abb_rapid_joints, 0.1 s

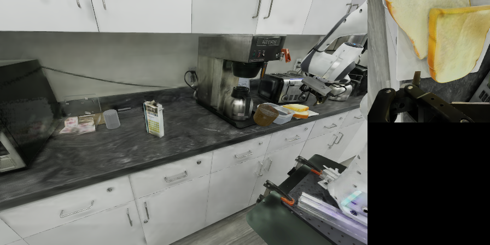R joints -39 11 -11 -137 33 171 16, 472 366 290, 28 31 -91, 9 94 34, 88. Camera -636 45 619, 47 74 -48, 84 -54 -1
MoveAbsJ [-38.7,11.3,-10.7,-136.6,33.4,170.5,15.5], vmax, fine, tool0;
g_MoveTo 88.2;

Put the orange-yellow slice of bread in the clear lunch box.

MoveAbsJ [-40.7,13.5,-8.7,-134.8,36.2,171.4,11.7], vmax, fine, tool0;
